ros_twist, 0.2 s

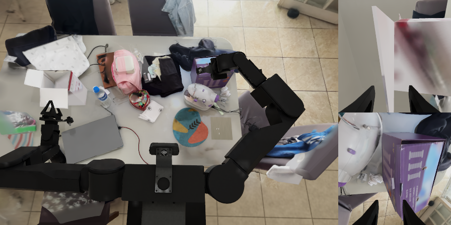R 518 -234 292, 30 4 -95, 94 15 30, 30. L 365 580 229, 98 3 18, 18 4 -98, 39. Camera 2 -17 1172, 32 0 -95, 2 -100 0

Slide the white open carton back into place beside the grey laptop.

right_twist: {linear: {x: 0.000, y: 0.000, z: 0.000}, angular: {x: 0.00, y: 0.00, z: 0.00}}
right_gripper: {position: 0.030}
left_twist: {linear: {x: 0.000, y: -0.002, z: -0.002}, angular: {x: 0.00, y: 0.00, z: 0.00}}
left_gripper: {position: 0.034}
